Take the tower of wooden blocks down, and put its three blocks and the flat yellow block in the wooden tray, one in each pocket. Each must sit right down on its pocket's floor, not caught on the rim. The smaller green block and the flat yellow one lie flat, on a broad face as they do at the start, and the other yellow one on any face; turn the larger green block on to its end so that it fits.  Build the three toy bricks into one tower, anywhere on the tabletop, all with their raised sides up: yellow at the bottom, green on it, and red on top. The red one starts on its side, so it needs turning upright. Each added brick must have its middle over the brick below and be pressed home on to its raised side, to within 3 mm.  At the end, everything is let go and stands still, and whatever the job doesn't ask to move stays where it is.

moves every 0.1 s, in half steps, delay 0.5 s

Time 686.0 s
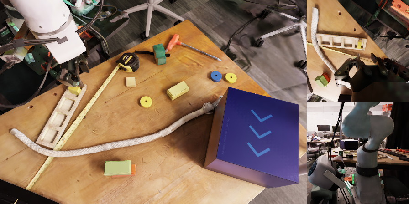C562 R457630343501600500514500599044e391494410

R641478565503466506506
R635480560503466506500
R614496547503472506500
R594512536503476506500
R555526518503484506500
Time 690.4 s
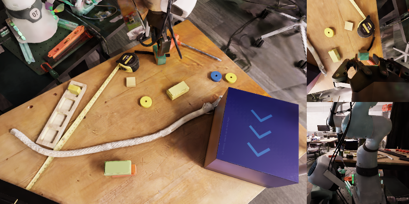C562 R507633369499600500470500595057e416500404

hold
hold
hold
hold
R500498503500500500460
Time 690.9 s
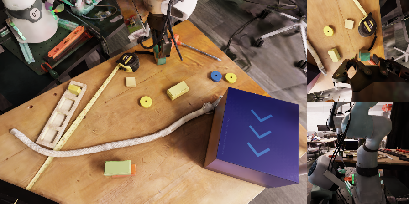C562 R508634369500600500469500595057e417500404

R500498500500500500460
R500498500500500500460
R499498499500500500460
R499498499500500500464
R499498499500500500467
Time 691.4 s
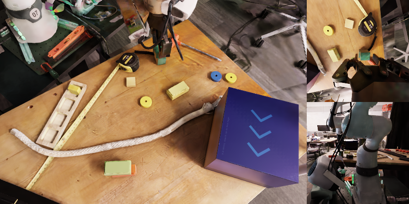C562 R508634369500600500469500595054e417500404

R497480497500500500467
R494462494500500500467
R464454471500488500490
R430452451501476501490
R389466425500464503490
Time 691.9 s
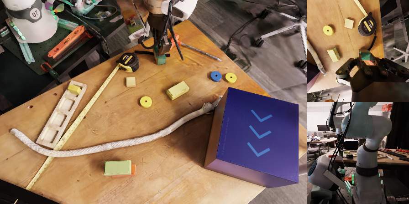C562 R508634369500600500468500595034e417500404

R359480406500456503490
R342492401500450503490
R339498401500448503490
R344500405501446501490
R351500407500446500490
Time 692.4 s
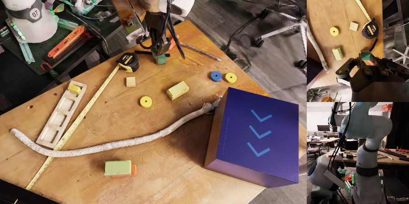C562 R503629363501600500459501591034e412499404

R355502405500446500490
R358502402499446499490
R358502399499446499490
R359504398497444500490
R370506406497448500490
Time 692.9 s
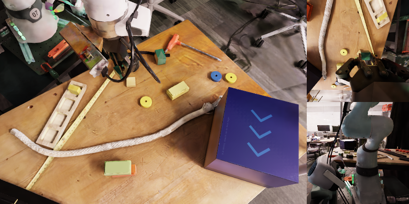C562 R471630340500600501429499571034e401496404

R383508413496452501490
R412520433497462503490
R436532445497472503490
R466540464499482504490
R486544475499490504490
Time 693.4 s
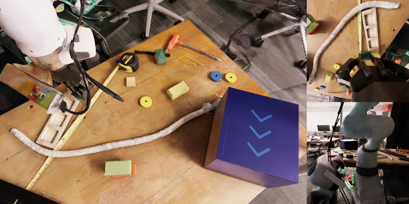C562 R447631322501600501412500547034e396496402

R497540483500494503490
R503534486
R504522487
R504514487
R504506487
